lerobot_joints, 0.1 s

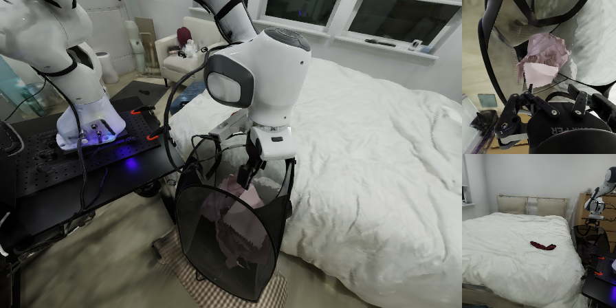R joints -46 27 -16 -114 11 144 5, 293 -551 244, 1 -5 -100, 97 24 0, 87. Camera 46 -698 637, 47 48 -74, 78 -62 9
{"j1.pos": -46.3, "j2.pos": 27.5, "j3.pos": -16.0, "j4.pos": -114.0, "j5.pos": 11.1, "j6.pos": 143.9, "j7.pos": 5.4, "grip.pos": 99}

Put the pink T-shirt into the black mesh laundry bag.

{"j1.pos": -42.6, "j2.pos": 16.4, "j3.pos": -18.9, "j4.pos": -117.9, "j5.pos": 5.9, "j6.pos": 136.8, "j7.pos": 10.6, "grip.pos": 100}
